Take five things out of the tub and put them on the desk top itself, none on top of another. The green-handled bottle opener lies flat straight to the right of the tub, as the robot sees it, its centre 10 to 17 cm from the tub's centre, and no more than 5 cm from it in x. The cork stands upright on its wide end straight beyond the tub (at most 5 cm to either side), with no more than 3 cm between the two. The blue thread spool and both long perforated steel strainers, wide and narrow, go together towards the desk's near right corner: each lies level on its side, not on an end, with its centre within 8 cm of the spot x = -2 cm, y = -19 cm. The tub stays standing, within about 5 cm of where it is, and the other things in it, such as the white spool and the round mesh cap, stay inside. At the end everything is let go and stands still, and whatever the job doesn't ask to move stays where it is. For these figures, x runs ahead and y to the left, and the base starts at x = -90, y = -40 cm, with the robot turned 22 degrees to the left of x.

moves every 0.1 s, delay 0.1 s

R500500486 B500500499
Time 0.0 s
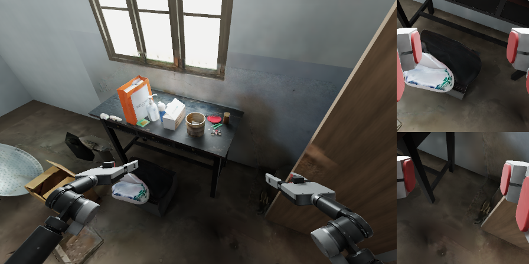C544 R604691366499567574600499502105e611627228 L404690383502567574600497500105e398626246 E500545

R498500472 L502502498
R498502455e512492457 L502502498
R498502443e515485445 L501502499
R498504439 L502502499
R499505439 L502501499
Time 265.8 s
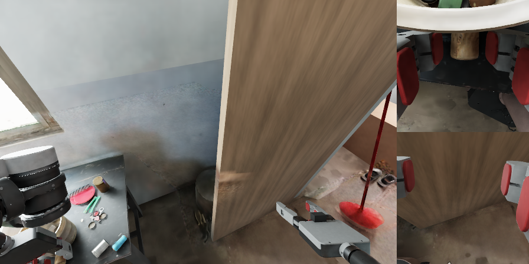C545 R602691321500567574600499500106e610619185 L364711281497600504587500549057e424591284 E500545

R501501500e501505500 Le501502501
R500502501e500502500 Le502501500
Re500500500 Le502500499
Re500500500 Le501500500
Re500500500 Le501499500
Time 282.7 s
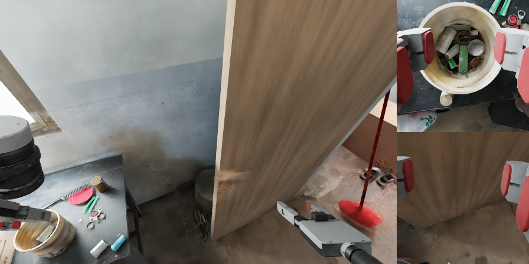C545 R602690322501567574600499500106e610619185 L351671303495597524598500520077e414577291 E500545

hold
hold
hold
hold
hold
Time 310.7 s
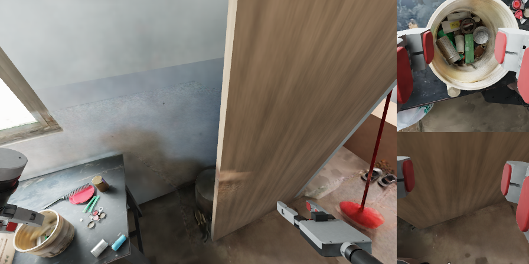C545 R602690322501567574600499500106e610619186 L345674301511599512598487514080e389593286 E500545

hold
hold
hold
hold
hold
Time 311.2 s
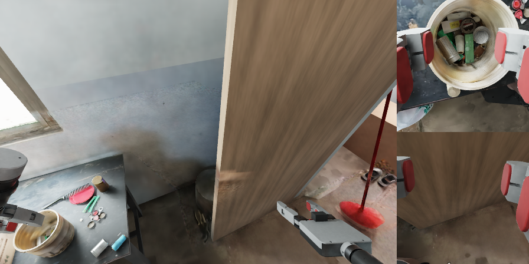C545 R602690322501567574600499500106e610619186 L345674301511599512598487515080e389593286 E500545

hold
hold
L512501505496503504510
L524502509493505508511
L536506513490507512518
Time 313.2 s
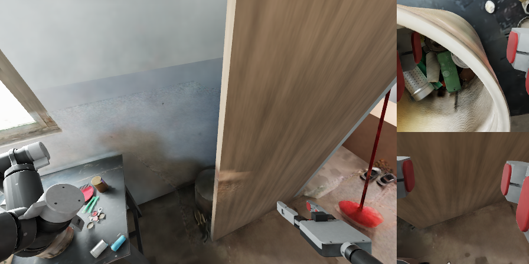C545 R602690322501567574600499500106e610619186 L359705307493600496600507505106e414608276 E500545

L499503498501500500500
L498506497501499501500
L499507498
L500506499
L502504499
L504502500500501499500
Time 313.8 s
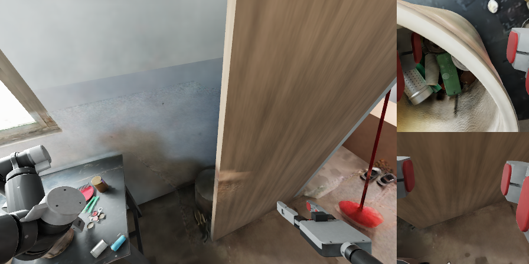C545 R602690322501567574600499500106e610619186 L359707307492600497600508506106e415609275 E500545

L505500501
L505499501
L504497500500501499500
L504497499
L503497499500501499500
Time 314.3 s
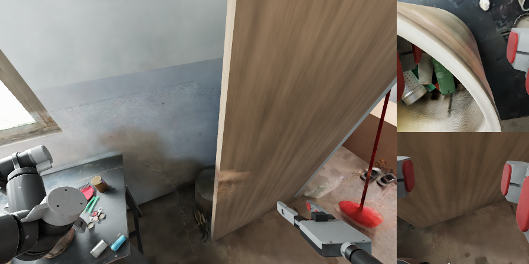C545 R602690322501567574600499500106e610619186 L361707307493600497600507504106e416609274 E500545

L503496499
L503495499499501499500
L503496499
L502496500e498503498
L503496499500501499500e498503498
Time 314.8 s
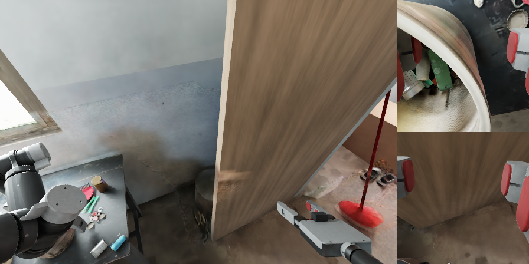C545 R602690322501567574600499500106e610619186 L363705306495600496600505503106e416608275 E500545

L501498499
hold
hold
hold
L495501501500499501500
L491502502501499502500
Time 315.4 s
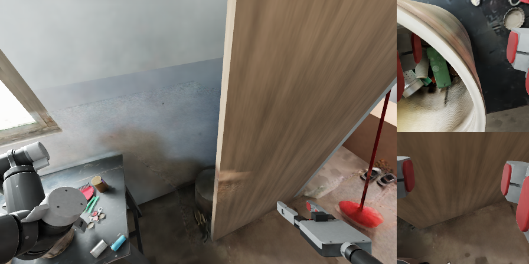C545 R602690322501567574600499500106e610619186 L363705306496600496600504502106e415609275 E500545

L490503501501499502500
L490504501500498502500
L494504501
L498505500
L500506499
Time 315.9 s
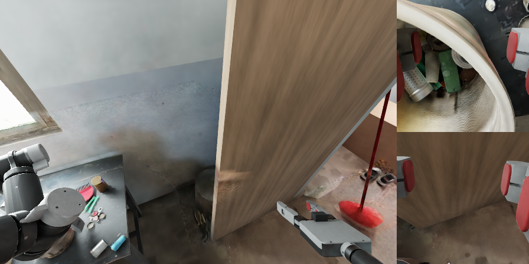C545 R602690322501567574600499500106e610619186 L359706307493600497600507504106e414609274 E500545

L500505499
L501503500
L503502501
L504501501
L504500501
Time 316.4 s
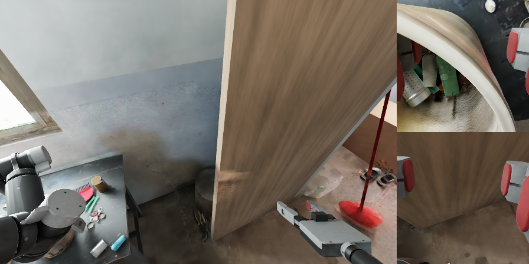C545 R602690322501567574600499500106e610619186 L360708307493600497600507504106e414610274 E500545

L504500500
L504500500
L504500501
L505500501e500504496
L503500500e499504496
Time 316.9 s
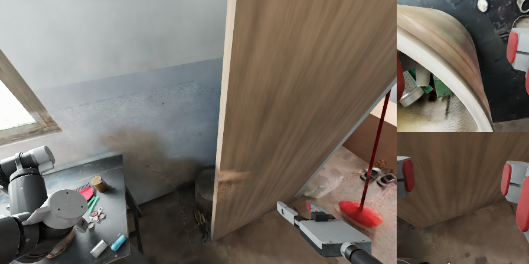C545 R602690322501567574600499500106e610619186 L362708307493600497600507505106e415610274 E500545

L500500499
hold
hold
L501499500502500499500
L502498500503501498500
L503498499503501498500
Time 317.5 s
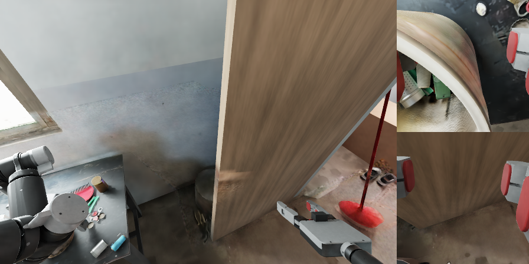C545 R602690322501567574600499500106e610619186 L362707308493600499600507504106e416611272 E500545

L503497500504501498500
L503497500503500498500
L502497500503500498500
L502497500504501498500
L502497499504501498500
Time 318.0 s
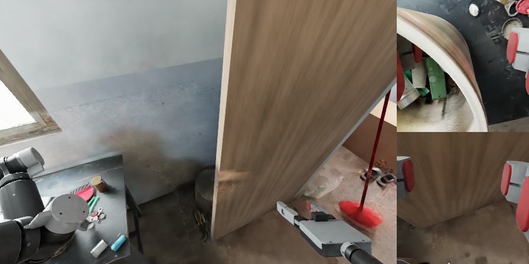C545 R602690322501567574600499500106e610619186 L364706308497600504600503503106e416611271 E500545

L503497499503501499500
L503496499503501499500
L502497499503501498500e497505495
L502497499503501498500e496506495
L502497498
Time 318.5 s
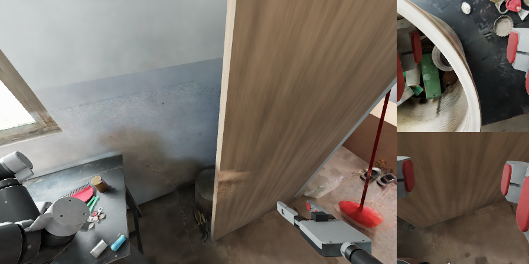C545 R602690322501567574600499500106e610619186 L366705307501600509600499501106e417613270 E500545

L501497499502501499500
L502497499503501498500
L502496499504501498500
L500498500
L499499500
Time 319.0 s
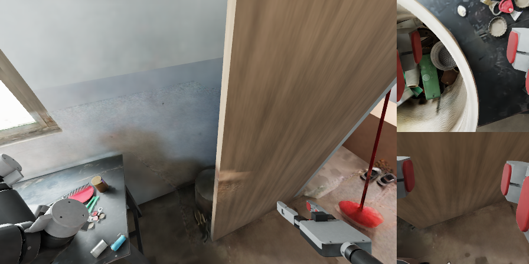C545 R602690322501567574600499500106e610619186 L366703307504599514600496499106e416614269 E500545

hold
hold
L495501499500500502500
L491501498
L491502498500500503500
L490503498500500503500
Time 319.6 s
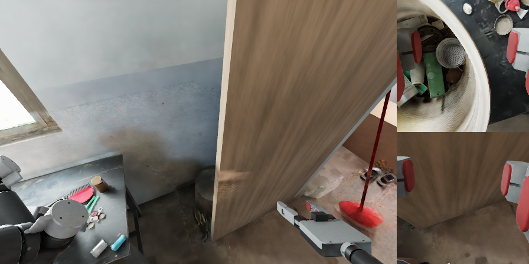C545 R602690322501567574600499500106e610619186 L364703306502599514600499499106e416614268 E500545

L493504497500500502500
L493504499
L495504499500500501500
L495504499500500502500
L497503499
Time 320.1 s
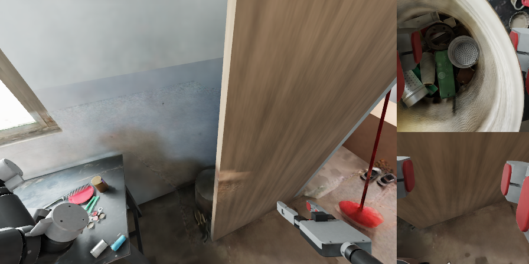C545 R602690322501567574600499500106e610619186 L360706306498599514600502500106e416615267 E500545

Le498504496
hold
hold
hold
hold
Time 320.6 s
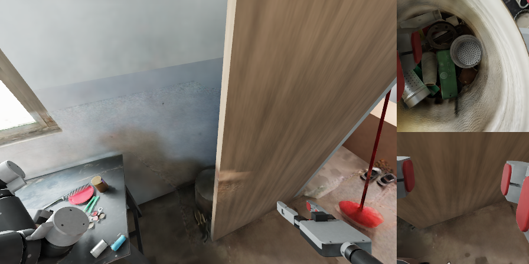C545 R602690322501567574600499500106e610619186 L360706305497599514600503500106e415616266 E500545

L500500502499499500500
L499501504498498500500
L499502504498498499500
L499502503498498499500
L499502502
L500504501
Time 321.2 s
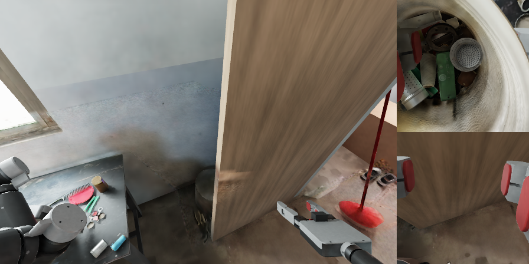C545 R602690322501567574600499500106e610619186 L360707306498599510600502503106e414616267 E500545

L500504500
L500504500
L500503500
hold
hold
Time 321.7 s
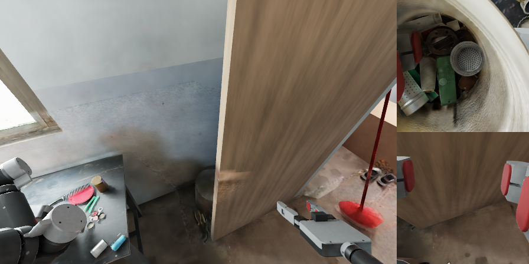C545 R602690322501567574600499500106e610619186 L359709307497599510600502503106e414616267 E500545

hold
hold
hold
L500501500
L500503500
L500502500
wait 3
L502500500
L504500500
L505500500
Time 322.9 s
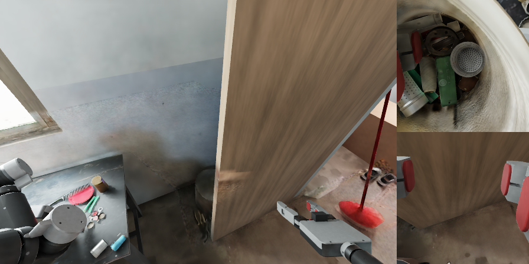C545 R602690322501567574600499500106e610619186 L359709307497599510600503503106e414616267 E500545

L505501500
L505501500
L505500500
L503500500
hold
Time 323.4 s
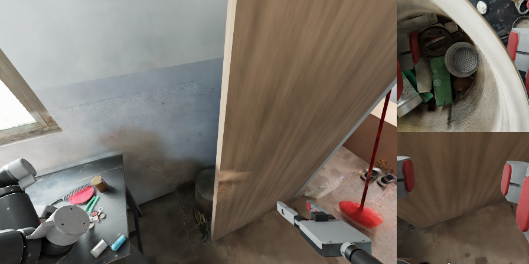C545 R602690322501567574600499500106e610619186 L362709307497599511600503503106e416616266 E500545

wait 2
L501499501
L503498501
L503498500
L503497500
L503497500
L502497500
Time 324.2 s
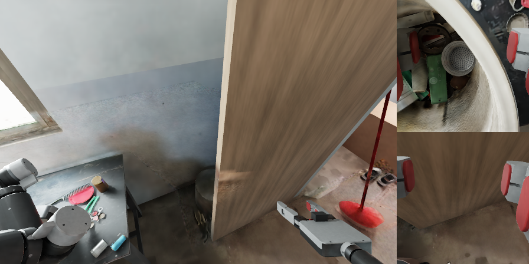C545 R602690322501567574600499500106e610619186 L363709306497599510600502503106e417615266 E500545

L502497500
L503497501e502503496
L501498501e500504495
hold
hold
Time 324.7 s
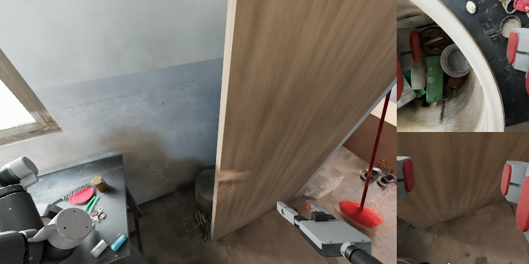C545 R602690322501567574600499500106e610619186 L365707307498599510600502503106e417616266 E500545

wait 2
L501498500
L502497499500501499500
L502497499
L501497500500500498500
L502497500
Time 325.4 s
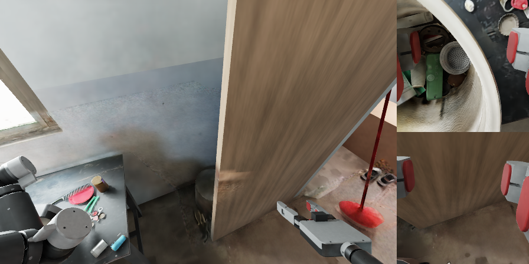C545 R602690322501567574600499500106e610619186 L365706307499599510600501502106e417616266 E500545

L501496500500501498500
L502496499e492503500
L501496500501501498500
L501497499
L501497500500500498500
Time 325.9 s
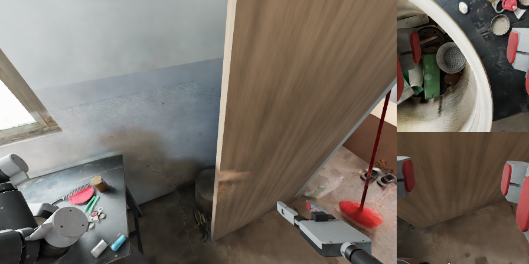C545 R602690322501567574600499500106e610619186 L366704307503599511600497500106e414616267 E500545

L502497500500501498500
L502496500500501498500
L503497499
L502497500500501498500
L501498500
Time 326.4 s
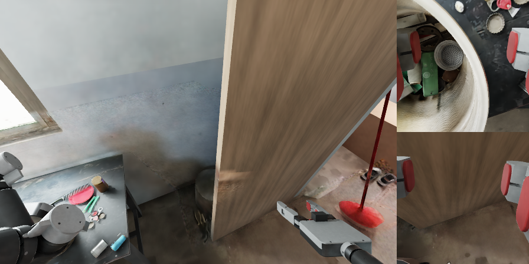C545 R602690322501567574600499500106e610619186 L368703306507599510600493499106e412616268 E500545

hold
hold
hold
L496502500500499502500
L492503500500499504500
L491503501500499504500
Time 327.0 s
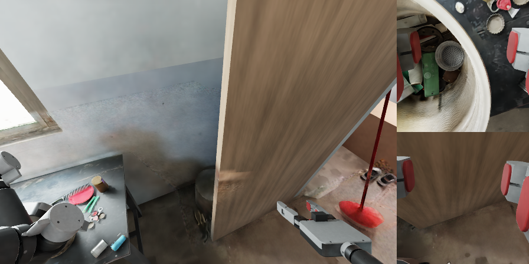C545 R602690322501567574600499500106e610619186 L367703306506599510600494500106e411616268 E500545

L490503501500499504500
L493506500500499503500
L496508499500499502500
L498509499
L500511499
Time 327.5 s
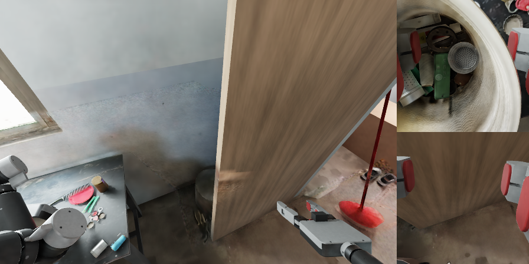C545 R602690322501567574600499500106e610619186 L362706307500599511600500502106e413617266 E500545

L500506500
hold
hold
hold
L502501499499500497500
L504502499498501494500
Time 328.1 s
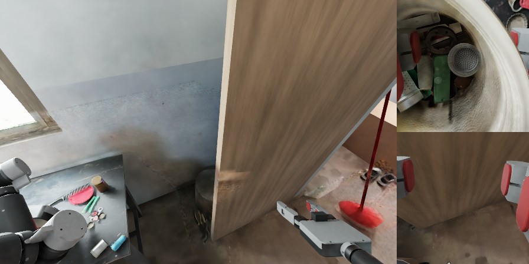C545 R602690322501567574600499500106e610619186 L363708307500599510600499501106e412617266 E500545

L503500500499500495500
L502498500
L504498500
L504498500500501499500
L504497500
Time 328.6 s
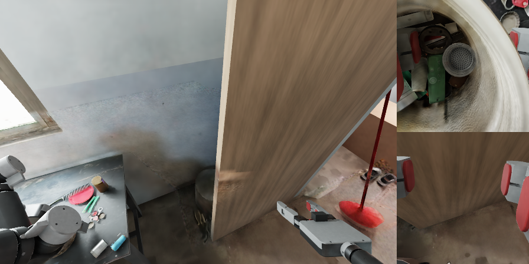C545 R602690322501567574600499500106e610619186 L365708306506599509600494501106e409617267 E500545

L503496501
L504497501
L503497500
L504497500
L504497500
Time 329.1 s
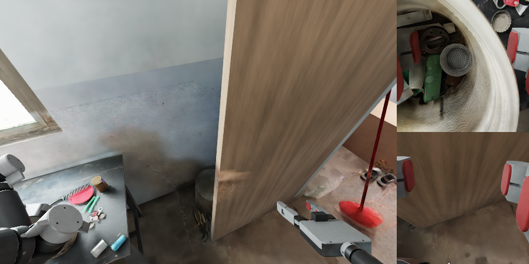C545 R602690322501567574600499500106e610619186 L367706306507599509600493501106e410616268 E500545

L504497500
L504497500
L504497500
L504497501
L504497500
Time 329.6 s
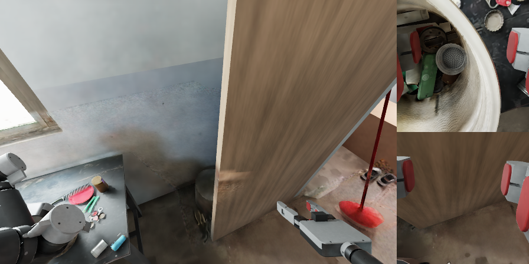C545 R602690322501567574600499500106e610619186 L369705306507599509600493501106e412616268 E500545

L503497500
L504497500
L504497500
L504497500
L504497500
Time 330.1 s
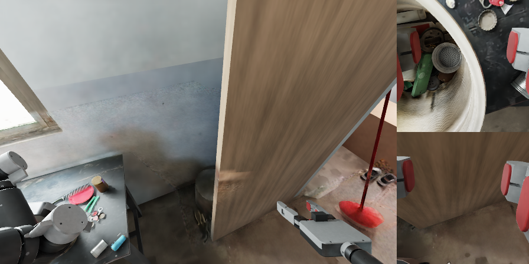C545 R602690322501567574600499500106e610619186 L371703306507599509600493501106e414615268 E500545

L502499501
L501500501
hold
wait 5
L495500499500504500500
L491501498501509501500
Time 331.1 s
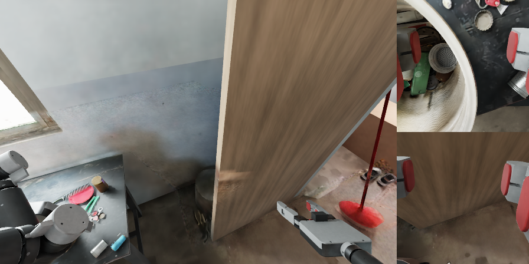C545 R602690322501567574600499500106e610619186 L371702306507599509600493500106e414615268 E500545

L490502498501511501500
L490502497501511501500
L492505498501507501500
L496508498
L499510499
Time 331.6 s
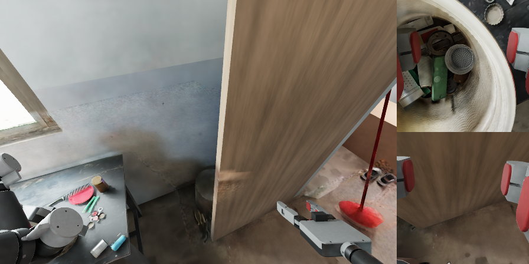C545 R602690322501567574600499500106e610619186 L367704305507599510598495483106e410617267 E500545

L500510499
L500506499
hold
hold
hold
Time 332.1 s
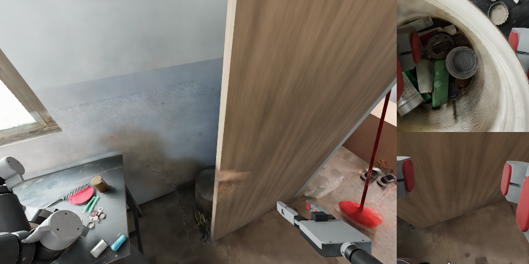C545 R602690322501567574600499500106e610619186 L367707306507599510598495482106e409618266 E500545

L502500499499501498500
L503501499499502496500
L503500499499501496500
L503499499499500497500
L503498500
L504497500
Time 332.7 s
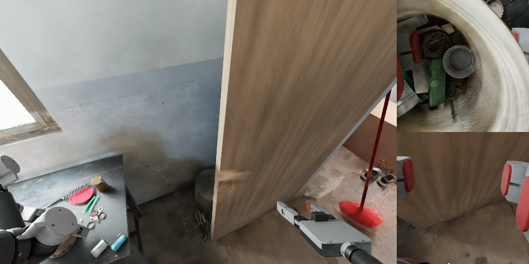C545 R602690322501567574600499500106e610619186 L368707305512599507598489481106e406617267 E500545

L504497500
L504497499
L504497499
L504497500
L502498500
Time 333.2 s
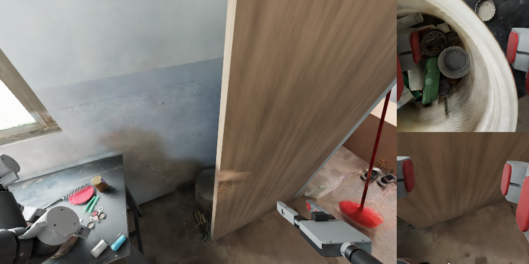C545 R602690322501567574600499500106e610619186 L370706304513599507598489482106e407617267 E500545

hold
hold
hold
L502498500
L503496499501500499500
L503496499
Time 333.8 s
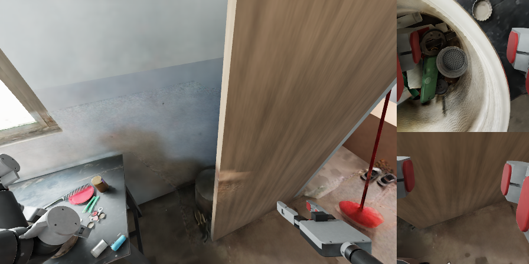C545 R602690322501567574600499500106e610619186 L371705304513599507598488482106e408617267 E500545

L504497499
L504497500
L505497499
L505497499
L505497499
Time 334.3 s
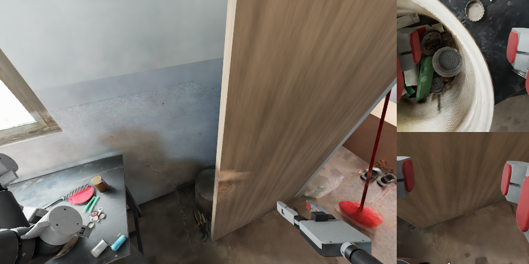C545 R602690322501567574600499500106e610619186 L373703303514599508598488482106e410617267 E500545

L503499499
hold
hold
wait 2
L501499500
L502499499
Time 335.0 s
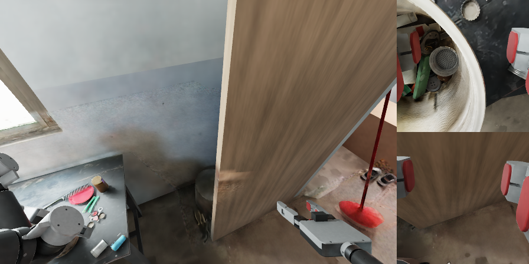C545 R602690322501567574600499500106e610619186 L374702303514599508598488482106e411616267 E500545

L503500499
L503500499500499500500
L503499499
L503499499
L502500499
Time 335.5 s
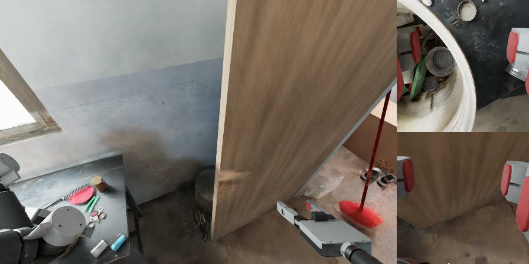C545 R602690322501567574600499500106e610619186 L376702303514599509598488482106e412616267 E500545

hold
hold
hold
L501499499499500499500
L502498499499500497500
L502498500499500497500
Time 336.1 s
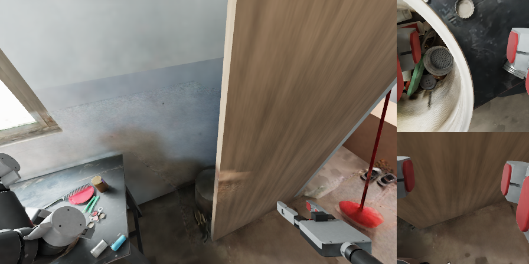C545 R602690322501567574600499500106e610619186 L376702302515599508598487482106e412616267 E500545

L502498500499500497500
L503498499499500497500
L502497499499500497500
L501498499
hold
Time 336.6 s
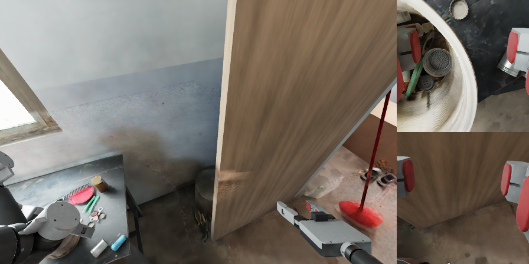C545 R602690322501567574600499500106e610619186 L377701302520598506597482482106e408615269 E500545

hold
hold
L499501501500500501500
L498502501501500502500
L498502501501500502500
L498502501500500502500
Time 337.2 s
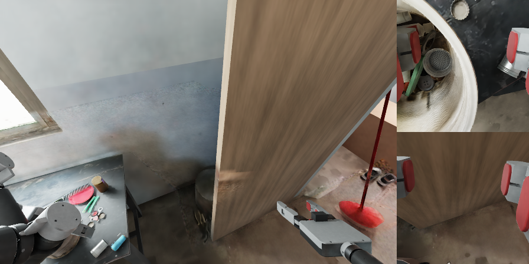C545 R602690322501567574600499500106e610619186 L377701302519598507597483483106e409616269 E500545

L498502501500500502500
L498502501501500502500
L498502501501500502500
L498502501500500502500
hold
